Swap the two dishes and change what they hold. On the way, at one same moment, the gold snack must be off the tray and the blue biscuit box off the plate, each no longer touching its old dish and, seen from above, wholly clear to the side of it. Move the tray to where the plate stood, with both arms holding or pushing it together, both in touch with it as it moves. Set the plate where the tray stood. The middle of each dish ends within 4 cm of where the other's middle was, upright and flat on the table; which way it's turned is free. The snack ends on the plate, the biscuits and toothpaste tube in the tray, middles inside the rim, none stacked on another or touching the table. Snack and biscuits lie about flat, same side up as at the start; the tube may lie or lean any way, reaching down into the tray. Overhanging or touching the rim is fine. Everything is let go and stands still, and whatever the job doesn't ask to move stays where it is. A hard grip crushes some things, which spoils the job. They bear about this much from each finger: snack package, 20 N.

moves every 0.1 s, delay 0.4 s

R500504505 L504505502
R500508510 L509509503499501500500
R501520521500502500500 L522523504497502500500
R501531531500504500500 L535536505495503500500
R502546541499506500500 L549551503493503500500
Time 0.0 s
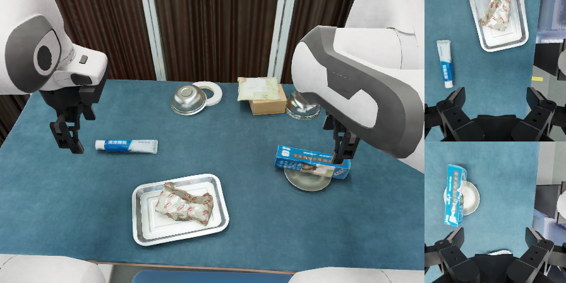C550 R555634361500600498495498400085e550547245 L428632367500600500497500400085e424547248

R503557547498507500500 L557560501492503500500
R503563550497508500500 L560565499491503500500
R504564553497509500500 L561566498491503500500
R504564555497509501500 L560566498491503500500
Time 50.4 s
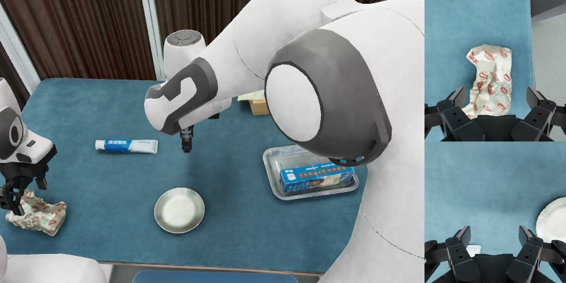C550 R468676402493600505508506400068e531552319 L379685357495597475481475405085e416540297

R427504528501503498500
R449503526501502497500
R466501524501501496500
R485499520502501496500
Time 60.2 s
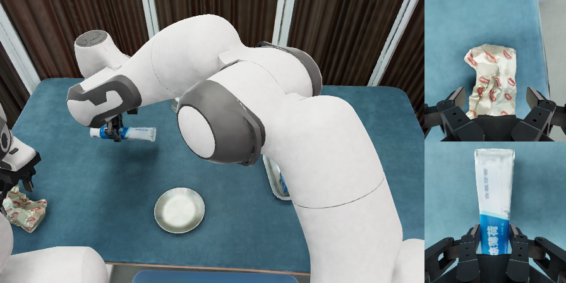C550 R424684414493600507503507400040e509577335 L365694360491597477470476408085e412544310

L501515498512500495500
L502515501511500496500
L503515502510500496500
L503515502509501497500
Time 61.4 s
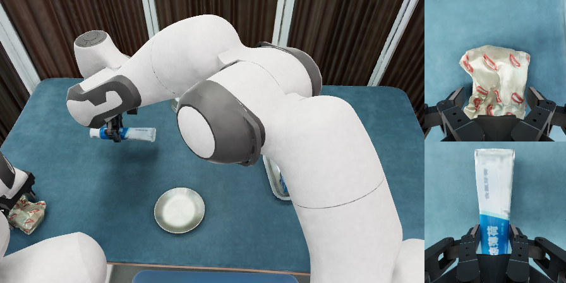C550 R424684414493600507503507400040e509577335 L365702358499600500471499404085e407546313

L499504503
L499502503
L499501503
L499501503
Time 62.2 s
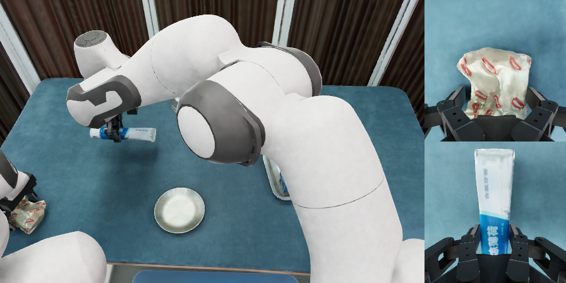C550 R424684414493600507503507400040e509577335 L365704359500600500471500404085e406547314

hold
hold
L500499500500499500493
L500499500500499500493
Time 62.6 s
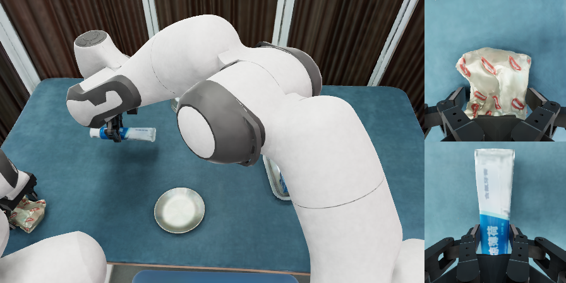C550 R424684414493600507503507400040e509577335 L365704359500600500471500404085e406547315

L501499500500500500495
L502500499
L502501498
L502501498
L502501498
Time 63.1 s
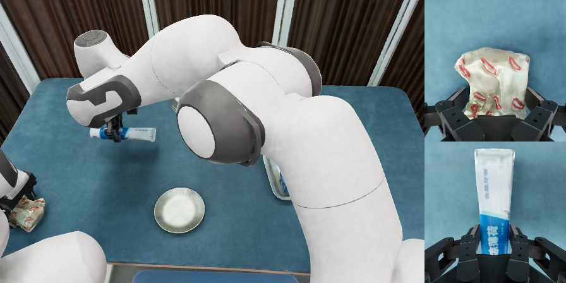C550 R424684414493600507503507400040e509577335 L364704359500600500471500404078e406547315

L502501498
L502501498
L502501498
L502496498
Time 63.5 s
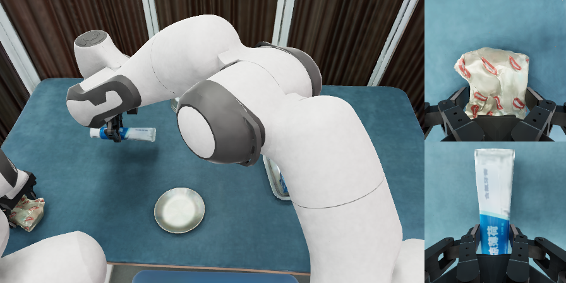C550 R424684414493600507503507400040e509577335 L364704359500600500471500404078e407547314

L502491498
L502479498
L502466498
L502462497
L501461498
L501468498
L502477497
L503484496
L503488495
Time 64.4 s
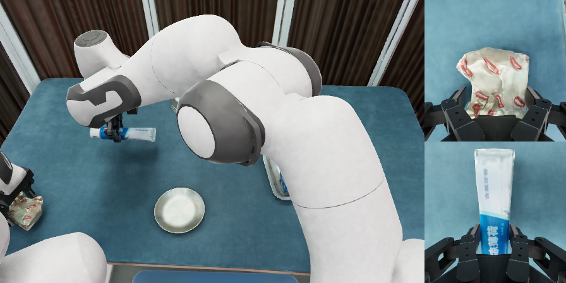C550 R424684414493600507503507400040e509577335 L364698360501600499470499405078e408545310

L503489496
L502488496
L502489498
L502491498
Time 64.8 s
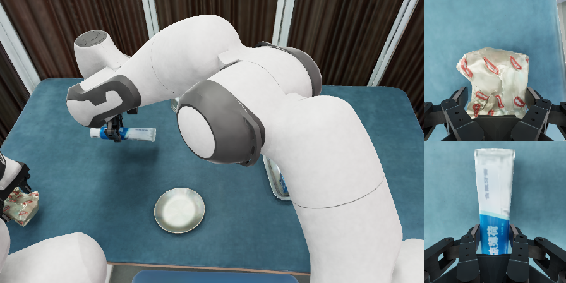C550 R424684414493600507503507400040e509577335 L364695360501600499470499405078e410543306

L501494499
L501498499
hold
L499502501
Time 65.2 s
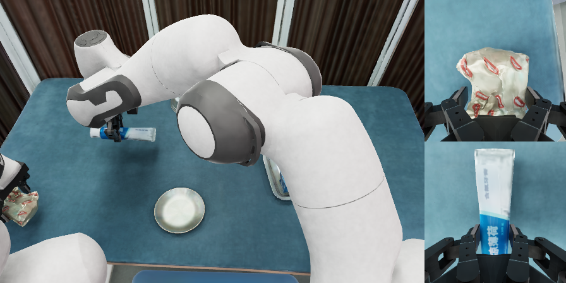C550 R424684414493600507503507400040e509577334 L365693359500600499471499404078e411543304

L499503501
L498502501
L498502501
L498502501
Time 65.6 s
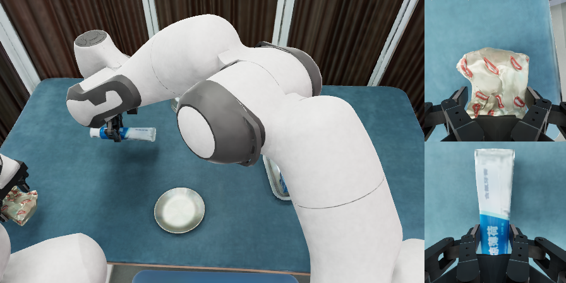C550 R424684414493600507503507400040e509577334 L365692359500600500471500404078e412542302

L498502501
L498502501
L498502501
L498502502
L498501502
L498500502
L499500502
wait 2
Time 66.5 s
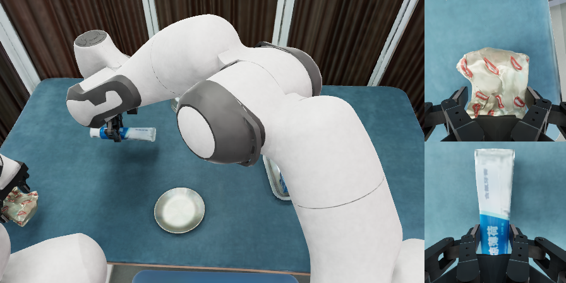C550 R424684414493600507503507400040e509577334 L365692358500600499471500404078e412542302

hold
hold
R506500499 L504500501
R512500499 L508500501
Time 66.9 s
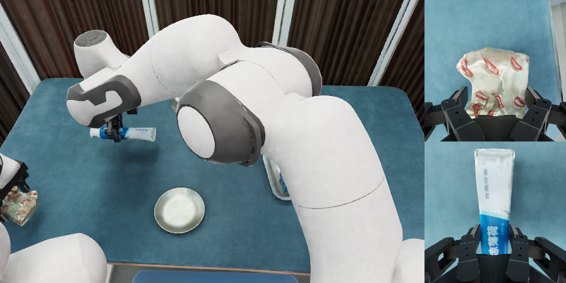C550 R424684414493600507503507400040e509576334 L365692359500600499471499404078e412542303

R530499498499499499490 L518500502
R546499497 L529499502
R567498496497497500490 L544499502
R582497495497497502490 L556497502
R591496493496496502490 L568495502
R594495490496496503490 L574493501
R593495486497496503490 L578492500503499501500
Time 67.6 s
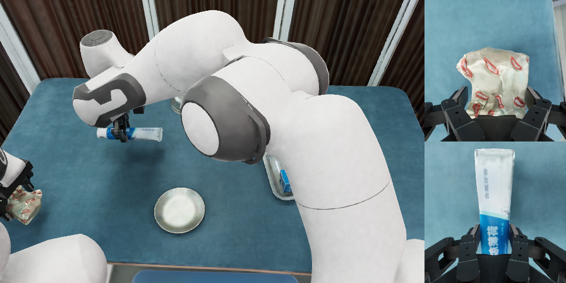C550 R433684414496600505503506400040e513572334 L370693360500600498471498404078e413542303

R590494484497496503490 L578492499503499501500
R587494483497496503490 L577492499503499501500
R586494484497495503490 L576492499503499501500
R585495486498495503490 L576493498504499501500
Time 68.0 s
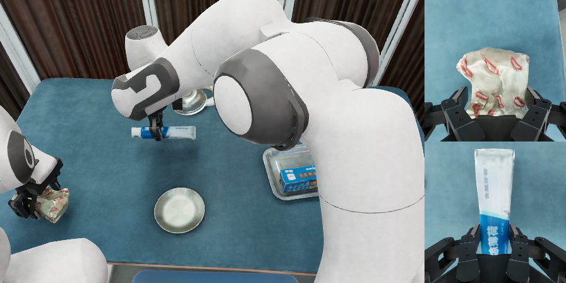C550 R461684414497600501505501400039e524563331 L390694361501600497470497405078e418541300

R585495488498495503490 L576494498504499500500
R584496489499496503490 L576494497504498500500
R584496490499496502490 L575495497503498500500
R585496491499496502490 L574495497503498500500
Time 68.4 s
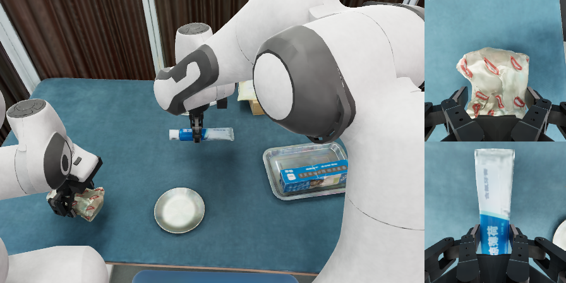C550 R488683411497600496508496400039e535555326 L413693362500600497470497405078e424540296

R585496492498496502490 L573495497503498499500
R586496492498496502490 L573495498502498499500
R586496492497496501490 L573495500502498499500
R581499493497495501490 L571498502
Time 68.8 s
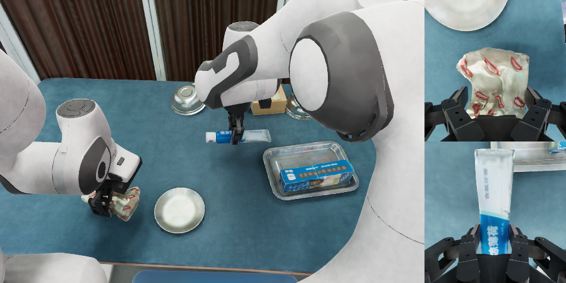C550 R515682408496600492511493401039e544550321 L436692361499600498469497405078e429539293

R576501495497495501490 L569501502
R558512496498496501490 L554513501
R542521496499496501490 L540523501
R523533496499497501490 L522528501
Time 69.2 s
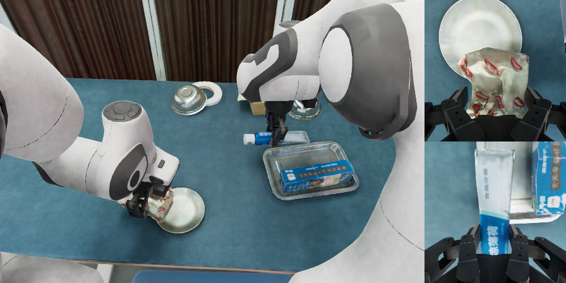C550 R542681406497599489513490401039e550548318 L458690360499600501469500405078e433540293

R510542497500497501490 L511529501
R502544499 L504525501
R500541499 L499520502
R500533500 L497512503
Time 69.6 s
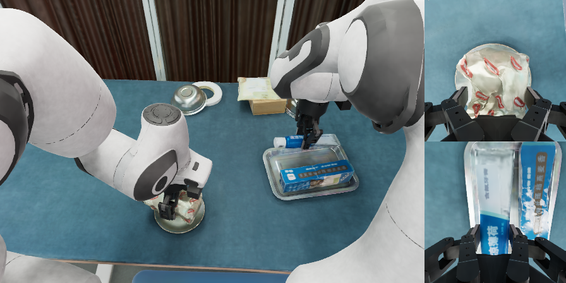C550 R558683403496599486515487402039e555549318 L472694359498600500470500405078e436541300

R500526501 L498507504
R500518503502498500490 L499503504501499498507
R500512504502498500490 L499501503501499499507
R501509505502498500514 L498500503501499499505
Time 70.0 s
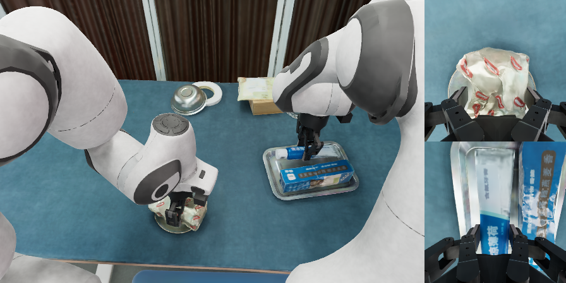C550 R559694400496599485515486402039e556551323 L474700358498600499470498405078e438543308

R501507505502498500514 L498500503
R501507505502498500514 L498496503
R501507505502498500508 L498492502
R501503504 L498487501
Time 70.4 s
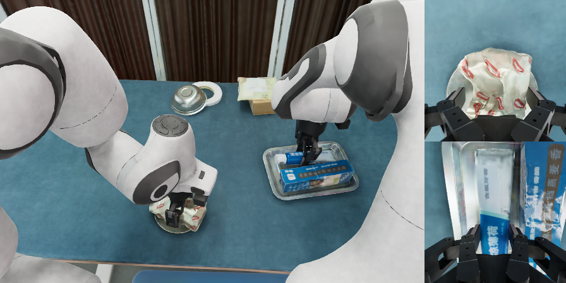C550 R558696400495599485515486402039e556553325 L474701359499600499471498404085e438544310

R501498503 L499481500
R501483504 L499475498
R501468506 L497471496
R502449508500499500532 L495461494
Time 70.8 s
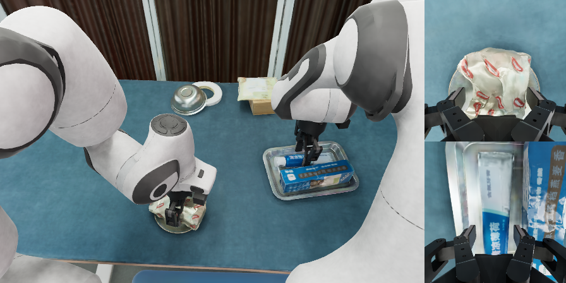C550 R559697401496599486516487402053e556553325 L474700360500600499472499404085e437544309

R503434508500499500532 L494453493
R503431507499499500529 L495455492
R502434504499500501520 L497460491
R501450501499500501511 L499473489
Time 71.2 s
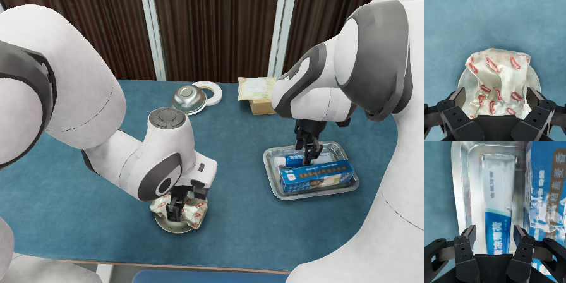C550 R559693402496599487517488402056e556551322 L475695361501600500473500404085e437542302

R500464499 L499484488
R499480497 L499492487
R498489496 L498496487498502499500
R498494496 L498497487498502499500
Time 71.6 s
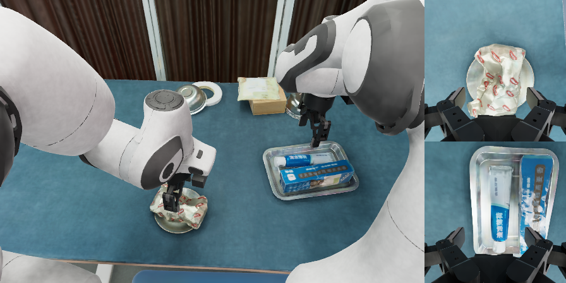C550 R560675406497599489517489402085e555547315 L474684362500600501473501404085e435540291

R498495497 L499497488
R498495497 L498497490
R498494497 L499496494
R498494498 L499497497
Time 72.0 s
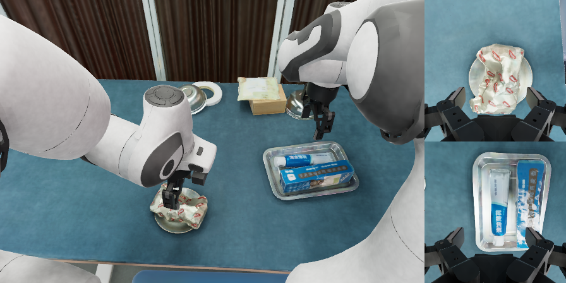C550 R560671405497599489517490402085e554546312 L474683362500600501472501404085e435539287

R498495500
R498496500
R498498500
hold
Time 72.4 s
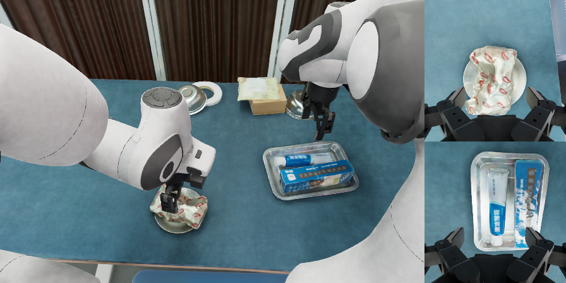C550 R560671405497599487517488402085e554545312 L473682359500600500471500404085e434539285

hold
L501502501
L501502501
L501502501
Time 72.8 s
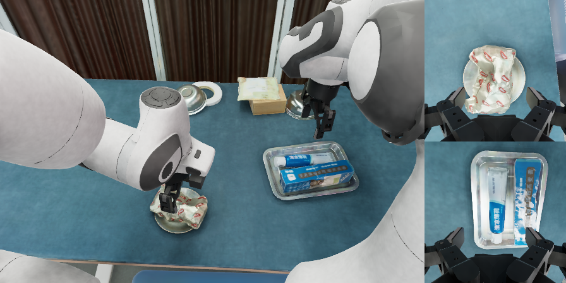C550 R560670405496599487517488402085e554545311 L473681359500600500471500404085e434539284

L501502501
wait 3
L501500502
L501499502
L501499502
L501499502
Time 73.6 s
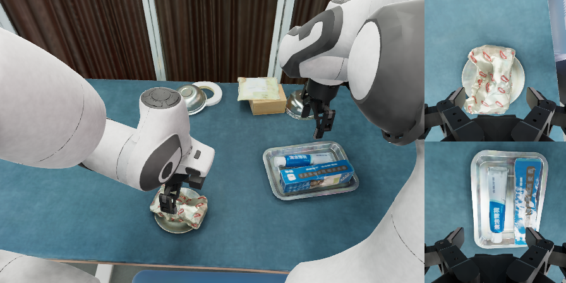C550 R560670405496599487517488402085e554545311 L473682359500600499471500404085e434539284

hold
hold
hold
hold
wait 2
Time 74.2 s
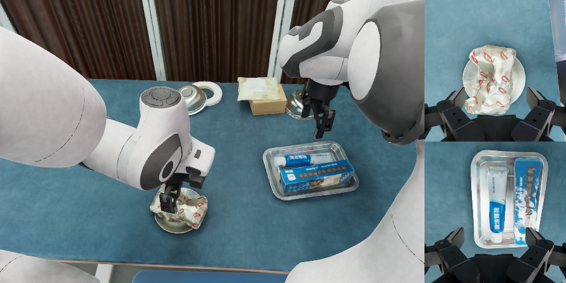C550 R560670405496599487517488402085e554545311 L473682359500600500471500404085e434539285

hold
hold
hold
hold
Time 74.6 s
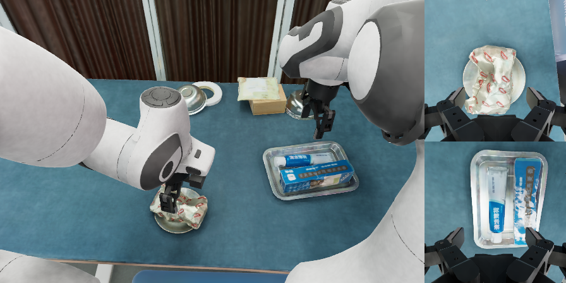C550 R560670405496599487517488402085e554545311 L473682359500600500471500404085e434539285

done
